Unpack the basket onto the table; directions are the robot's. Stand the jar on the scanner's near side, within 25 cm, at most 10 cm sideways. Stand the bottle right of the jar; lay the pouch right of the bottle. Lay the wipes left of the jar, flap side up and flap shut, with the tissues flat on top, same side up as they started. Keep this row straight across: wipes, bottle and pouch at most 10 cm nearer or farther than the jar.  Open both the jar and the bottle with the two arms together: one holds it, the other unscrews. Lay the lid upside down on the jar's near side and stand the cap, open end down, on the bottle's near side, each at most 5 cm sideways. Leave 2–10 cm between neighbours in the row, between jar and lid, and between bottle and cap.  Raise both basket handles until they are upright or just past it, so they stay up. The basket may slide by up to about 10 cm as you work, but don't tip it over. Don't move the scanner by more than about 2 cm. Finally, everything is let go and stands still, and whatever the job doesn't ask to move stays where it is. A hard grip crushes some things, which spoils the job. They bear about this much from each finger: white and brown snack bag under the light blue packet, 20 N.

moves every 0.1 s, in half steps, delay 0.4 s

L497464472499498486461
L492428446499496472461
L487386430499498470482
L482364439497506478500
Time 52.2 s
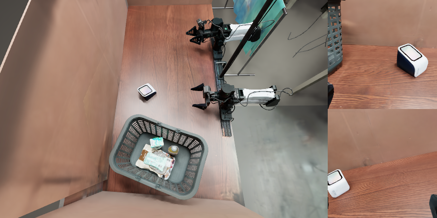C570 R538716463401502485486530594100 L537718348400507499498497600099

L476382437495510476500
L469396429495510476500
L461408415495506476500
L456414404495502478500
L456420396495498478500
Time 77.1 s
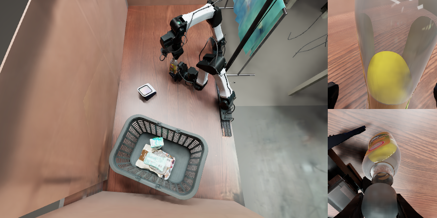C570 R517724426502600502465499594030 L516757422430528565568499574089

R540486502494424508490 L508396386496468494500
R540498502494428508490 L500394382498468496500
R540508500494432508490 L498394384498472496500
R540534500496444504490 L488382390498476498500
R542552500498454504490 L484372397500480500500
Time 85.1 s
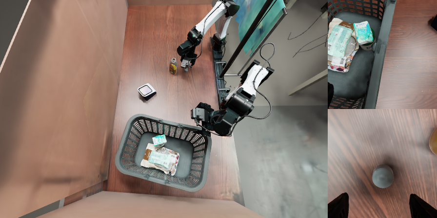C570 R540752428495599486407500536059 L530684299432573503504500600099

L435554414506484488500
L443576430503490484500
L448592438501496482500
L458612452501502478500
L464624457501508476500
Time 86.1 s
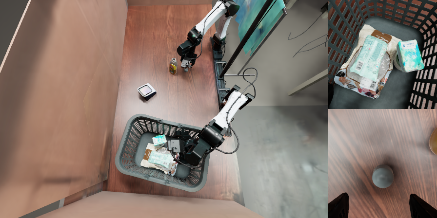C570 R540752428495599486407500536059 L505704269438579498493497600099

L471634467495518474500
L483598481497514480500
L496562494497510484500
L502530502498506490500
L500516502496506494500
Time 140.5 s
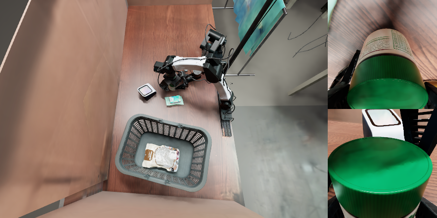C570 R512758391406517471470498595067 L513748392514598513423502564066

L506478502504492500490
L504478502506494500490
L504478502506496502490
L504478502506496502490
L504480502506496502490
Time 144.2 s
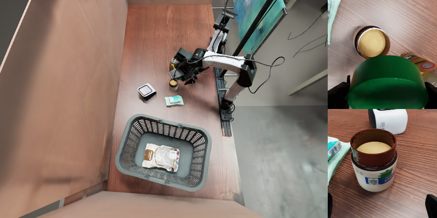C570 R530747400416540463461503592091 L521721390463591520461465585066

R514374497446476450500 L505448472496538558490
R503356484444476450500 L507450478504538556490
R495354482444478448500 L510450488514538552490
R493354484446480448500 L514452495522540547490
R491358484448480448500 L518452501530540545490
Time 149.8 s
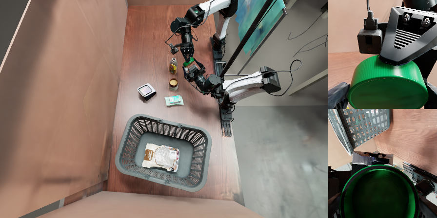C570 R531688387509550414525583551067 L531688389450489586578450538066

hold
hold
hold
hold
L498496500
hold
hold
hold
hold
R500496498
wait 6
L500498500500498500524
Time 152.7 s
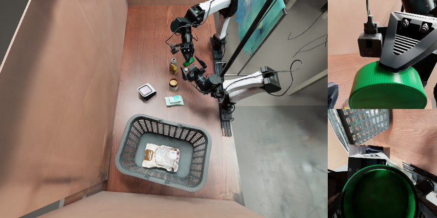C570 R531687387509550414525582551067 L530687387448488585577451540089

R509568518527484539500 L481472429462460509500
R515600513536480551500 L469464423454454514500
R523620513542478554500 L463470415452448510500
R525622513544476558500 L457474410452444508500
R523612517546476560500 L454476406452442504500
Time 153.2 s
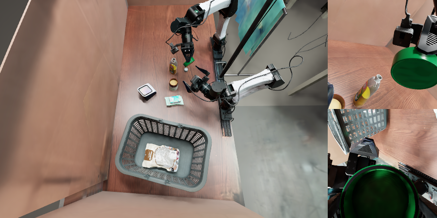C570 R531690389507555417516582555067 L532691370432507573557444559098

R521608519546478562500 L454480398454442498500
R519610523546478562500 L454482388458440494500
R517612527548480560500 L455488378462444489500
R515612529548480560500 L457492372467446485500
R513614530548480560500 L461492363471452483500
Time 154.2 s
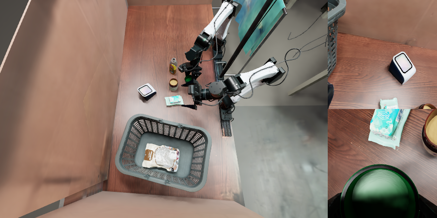C570 R540736386477584450447532579067 L518688331409542505496480598098

R503594538527498515500 L466496349489480476500
R505578534518500509500 L466500351491482476500
R507556534516502503500 L469514363491488474500
R511538532514502501500 L471524375491492474500
R511524526512502502500 L474542393493502474500
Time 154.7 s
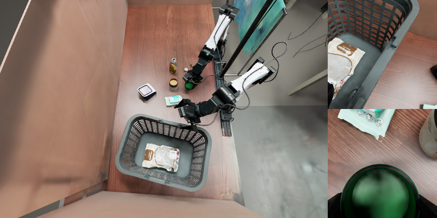C570 R541757386462585463436505577067 L511689300421560485473489596099

R511522526510502500500 L476554403493508474500
R511522526510502500521 L479574421495518472500
R511522526510502500521 L480588435497526472500
R509518520508502500512 L482604453499536472500
R504512512 L483612463499542474500
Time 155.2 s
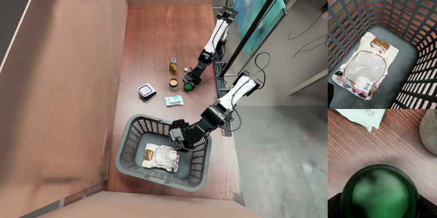C570 R540761387461585465436502577067 L506695277436574480467497594099

R508484512 L483618473501548476500
R513460514 L483620477503550476500
R512434510 L483620479503552478500
R506406498490500504500 L481622479503552478500
R498422490488502506500 L485582483502538488500
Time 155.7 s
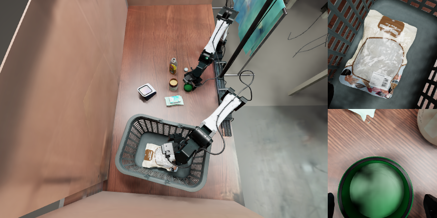C570 R542764391461587469437499577088 L503716267451587492486501599099

R491442480486502507500 L489544486500522498500
R489458478488502506500 L494510492498510502500
R489460480488502504500 L496500494500504504500
R489460480488502504500 L496504494
R489460480488502504500 L498506496
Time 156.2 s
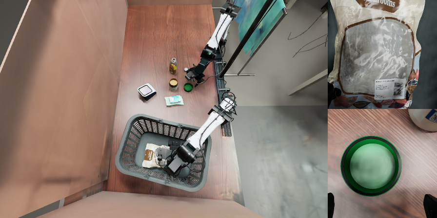C570 R545757395463589473436497577088 L501737265465593507514498599099

R489464480488502504500 L498508496
R491474484492502502500 L500512500
R496490492 L498510502
R500498496 L498504502
hold
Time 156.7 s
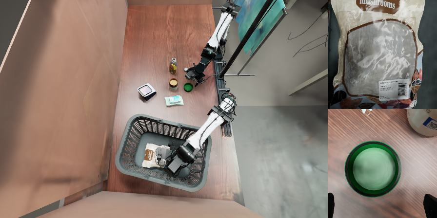C570 R544754393461587470436498577088 L501735264464593506516500599099

hold
hold
hold
L496520494496498498500
L492540488492496494500
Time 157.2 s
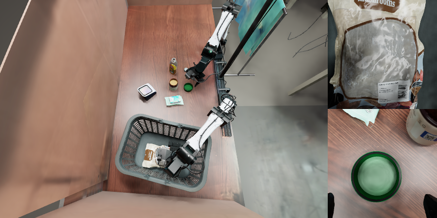C570 R544752392460586469437499578088 L501737264464593507516498599099

L492558488492496490500
L498572494495494486500
L502564500497494486500
L502558506500496488500
L500550508498498490500
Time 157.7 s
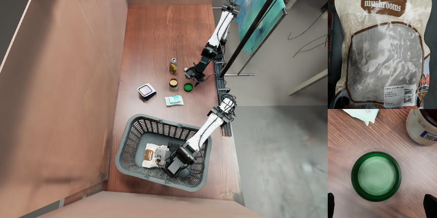C570 R544752392461587469437499578088 L499738261462592503515503599099

L500544510500498492500
L503544514500500490500
L502542512500500492500
L502542512500500492500
L503542514502500492500
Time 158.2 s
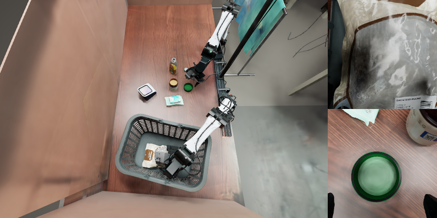C570 R544752392461586469437499578088 L499746259464593501513504599099

L503542514502500492500
L503546514502500492500
L503546516502500492500
L505542516502500492500
L505538516502500492500
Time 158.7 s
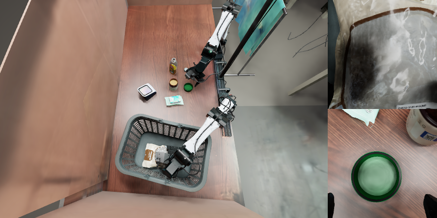C570 R544752392461586469437499578088 L499749259465594500513504599099

L505534516502500492500
L505532516502500492500
L505530516502500492495
L505524514502500492495
L504518512502500492494
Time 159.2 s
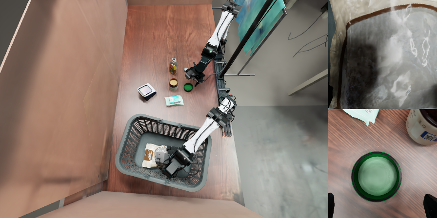C570 R544752392461586469437499578088 L499751259464593500513505599099

L504514508502500494494
L502514508502500496494
L502512506502500496494
L504512504502500496494
L504512502500500496494
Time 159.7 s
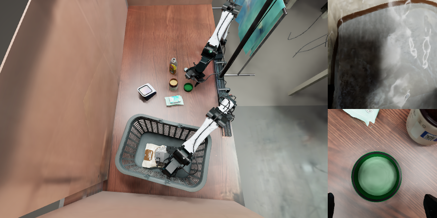C570 R544752392461586469437499578088 L499753260466594500513504599090

L504512500500500496494
L506512500500500496494
L506512498500498498494
L506512498500498498494
L508512500502500496494
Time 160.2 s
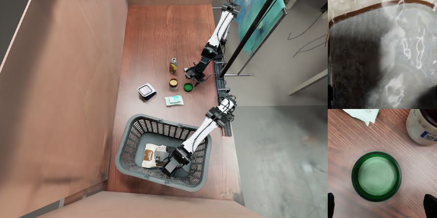C570 R544752392461586469437499578088 L498753261466594501513504599080

L508512500502500496494
L508512500
L508512500
L508512500
L508512500502500496507
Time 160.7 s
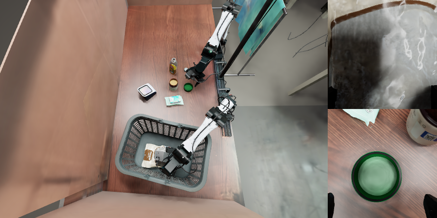C570 R544752392461587469437499578088 L498753261466594500512504599073

L506512498
L506510498
L504510500
L504510500
L504510498
L504510498
L504510500
L504510498
R499466534492506512500 L504472500502500504500
R499432568485514523500 L504434500502498510500
R498404600479520533500 L506388506503492516500
R488392611477526539500 L500342508499484526500
R485408623483534537500 L496296508495476538500
R485424633487540535500 L492260508492468546500
R487436641491544532500 L499248514494464548500
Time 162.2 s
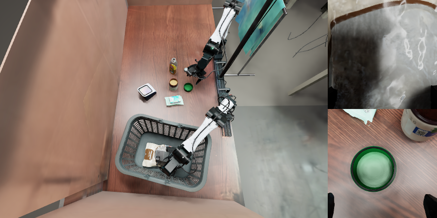C570 R546744398454581464438500579088 L500753263469595504513500599073

R485442645491548532500 L503256520498464548500
R486450649493552532500 L503270522500462546500
R488458653495554532500 L501268518496460546500
R492466654499556530500 L499262522490458546500
R494470656499558528500 L501256530488458546500
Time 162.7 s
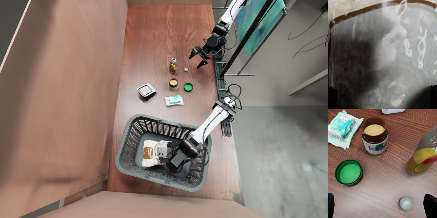C570 R546724420431563465454499589088 L502724267457590498496501600073

R498474656501560526500 L508278554486464543500
R502478656501560524500 L511304578485474539500
R506486654503560522500 L522344611487488533500
R512492652505558520500 L531380633491498528500
R520500647509556514500 L538408649493508524500
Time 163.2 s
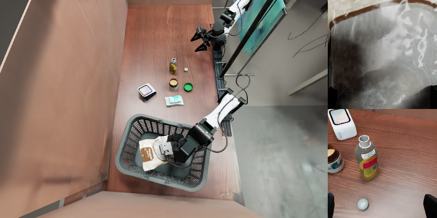C570 R545713448412546486484499599088 L501696270446583485471498596073

R523506641510552508500 L538420653493512522500
R527514631510548504500 L540424655493514522500
R527518621510540502500 L538424653493516524500
R522520609508534502500 L540428651495514524500
R518522603508528500500 L540432649495514522500
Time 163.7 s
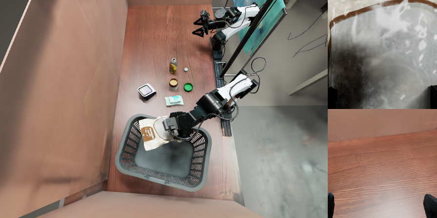C570 R548707480409532527530502595088 L505684297439578484473499596073

R516526599506526498500 L539440645497512520500
R514532604502528496500 L539446641497510520500
R504538564498514494500 L537456637499506516500
R501538526496504494500 L537462633501504516500
R498530502498496496500 L535470627502502512500
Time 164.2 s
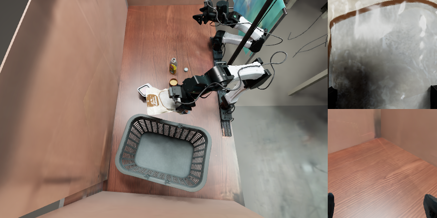C570 R555704510427523564566500575088 L510680331435576494491500600073

R500524502 L537476623502500510500
R502524504 L533480621504498508500
R504526504 L525490621504498504500
R504518502 L515494622506496502500
R502508502 L511484624508496506500
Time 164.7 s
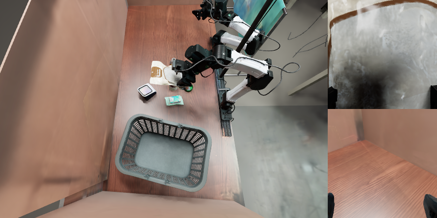C570 R555705517431523568570500571088 L515682365436577502506503600073

L509472626512498508500
L509470628514498507500
L507472630514500507500
L509476634514502505500
L509476634514502503500
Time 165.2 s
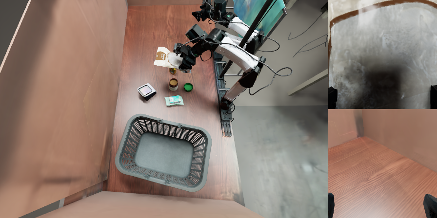C570 R556709518431525568570499571088 L520692395445583503516507598073

L507476636516502501500
L507484632518502501500
L507494626518502501500
L508510614516500499500
L508520606516498497500
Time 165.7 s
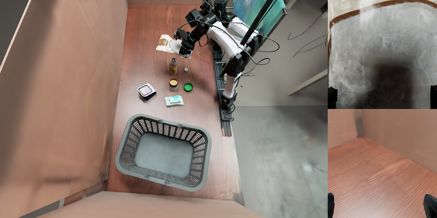C570 R556708518431525568570499571088 L523699425451587505524509597073

L509538592516494495500
L509550584518492497500
L511564568516490495500
L508574562514488495500
L512594548508486494500
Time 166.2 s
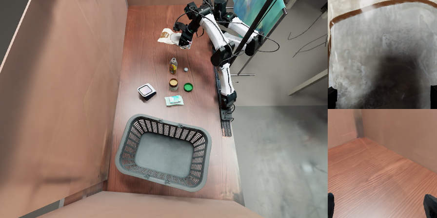C570 R556708518431525568570499571088 L525713449456590504528509596073

L510610546506484492500
L509598538506486494500
L507578536510488496500
L503544526512490498500
L501520520512492500500
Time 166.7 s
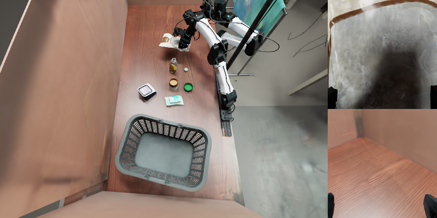C570 R556708518431525568570499571088 L527738460461592501523509597073

L499506518512494502500
L497502516512496502500
L497504514512496502500
L499504514510498502500
L497490514510498504500
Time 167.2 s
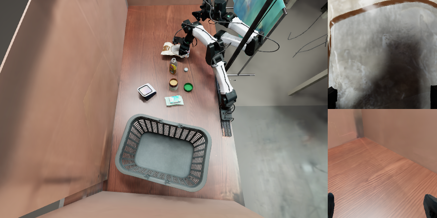C570 R556708518431525568570499571088 L529756463464593498519509598073

L498484512510498502500
L500484510508498502500
L500482510508498502500
L500482508508498502500
L500482508508498502500
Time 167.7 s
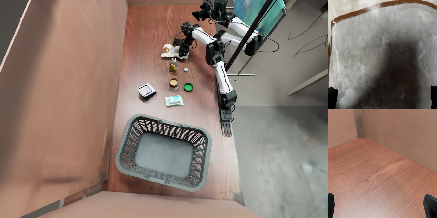C570 R556708518431525568570499571088 L529760463463593500519508598073

L500482508508498500500
L500480508506498500500
L500480510506498500500
L498480510508498502527
L498480512508498502527
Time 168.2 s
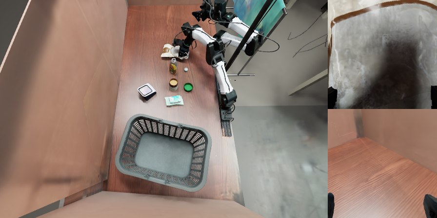C570 R556708518431525568570499571088 L529760463463593500519507598073

L502482510508498500514
L502482512508500498500
L502482512508500498500
L502484512508500498500
L502482510506500500500
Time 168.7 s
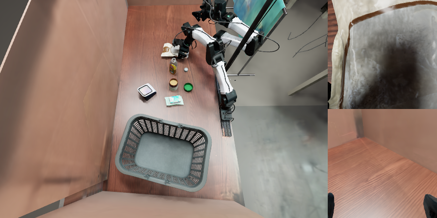C570 R556708518431525568570499571088 L528760463462593500518508598098

L500484510506500500500
L500484510
L500484508
L494446508506502504500
L490406506506502508500
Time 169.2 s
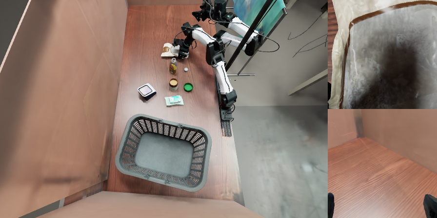C570 R556708518431525568570499571088 L528760463462593500517507598098

L476372495509502516500
L461356481511504522500
L446350448509508526500
L435350418507510528500
L420364393505510528500
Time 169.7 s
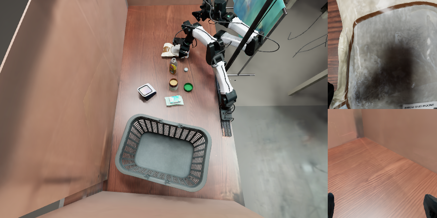C570 R556708518431525568570499571088 L529753464464593502518505598098

L415378379501508526500
L419398373497508524494
L425410375495508522494
L427422373495508518488
L427428369497506516488
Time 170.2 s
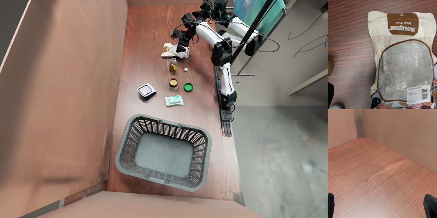C570 R556708518431525568570499571088 L520727452454588514523497597098

L425438365497506516488
L427444363497504514488
L431448363494504512488
L431448365494504512488
L431448367496504512488
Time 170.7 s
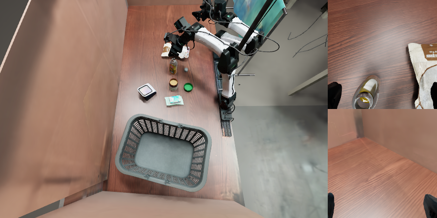C570 R556708518431525568570499571088 L505713428446583517525497597079

L433448368496506512488
L433446370499506514488
L431436373499506516488
L427422375501506518488
L427424375499506518488
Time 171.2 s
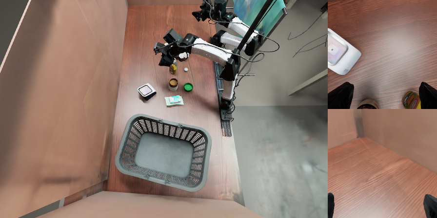C570 R556708518431525568570499571088 L489705401442580515523498597056

L427446375498506512488
L427470377496506506488
L437480376496506506488
L447478376496506508488
L471482375496506506488
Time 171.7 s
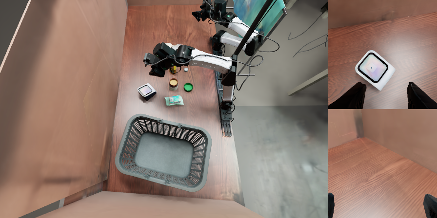C570 R556708518431525568570499571088 L475692374434574517522498597033

L485486374496506506489
L503498376496506504492
L513506375496506502500
L521510375498506500500
L523512375498506500500
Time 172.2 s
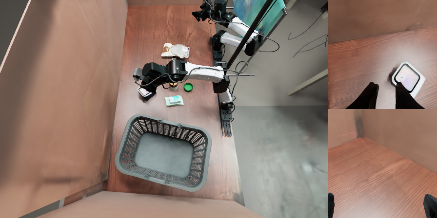C570 R556708518431525568570499571088 L466688348433572517522498598010

L521510375496506502500
L521510375496506502500
L513508417496506502500
L502506456496506504500
L499504486496506502500
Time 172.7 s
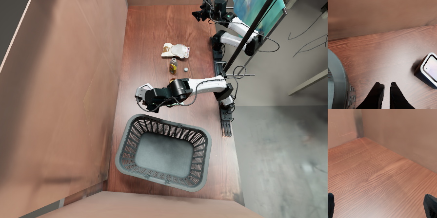C570 R556708518431525568570499571088 L471688322432572517521497598004

L498504496498506502500
L498504492
L498504490
L498506492
L498506494
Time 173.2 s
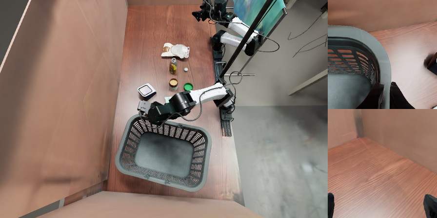C570 R556708518431525568570499571088 L473689312432571518523497597004

L500504494
L500504494
L500504494
L500500496
L502498496
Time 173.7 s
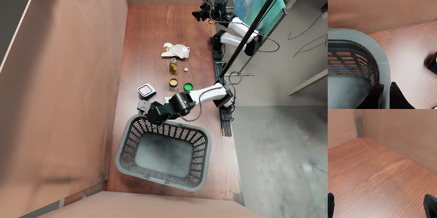C570 R556708518431525568570499571088 L472689312432571519525498597004

L502498496
L502498496
hold
hold
hold
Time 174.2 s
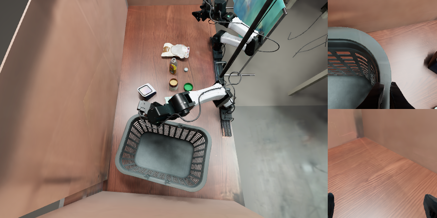C570 R556708518431525568570499571088 L472690312432571519525498597004

L500504502
L500510502
L502514504
L508512508
L510502508
L512494510
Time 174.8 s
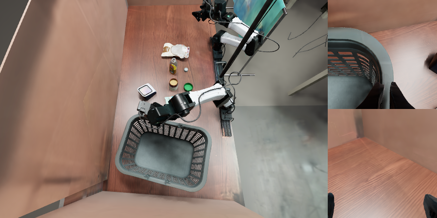C570 R556708518431525568570499571088 L471691311432571519525498597004

L500500500
L500500500
hold
hold
L502496502
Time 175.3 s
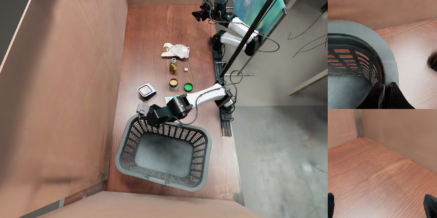C570 R556708518431525568570499571088 L471695311432571519525497597004

L502492500
L508492506498500500532
L514492509498500500532
L514496509498500500515
L514492509
L512484508
